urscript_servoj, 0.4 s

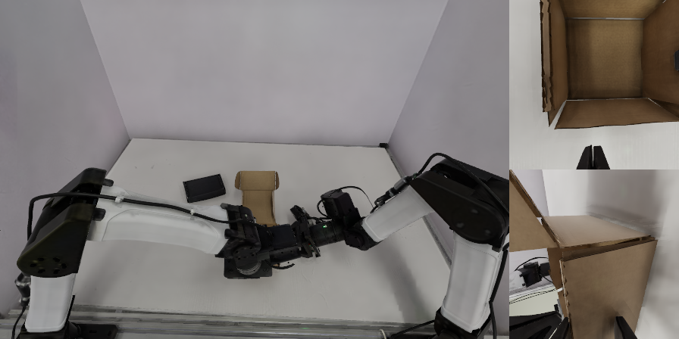R joints 36 109 38 30 -49 57, 236 -72 49, -4 90 -43, 1 -43 -90, 30. L joints -76 117 88 -54 -21 -77, 159 12 75, 39 -3 -92, 3 -100 4, 0. Camera -172 1 675, 75 1 -66, 2 -100 1
servoj([0.6264, 1.9108, 0.6682, 0.5293, -0.8616, 1.0004]) # right
rq_move(169) # right
servoj([-1.3327, 2.0439, 1.5423, -0.9432, -0.3712, -1.3514]) # left
rq_move(255) # left

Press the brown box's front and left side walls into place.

rq_move(170) # right
servoj([-1.3301, 2.0642, 1.5183, -0.9594, -0.4023, -1.3557]) # left
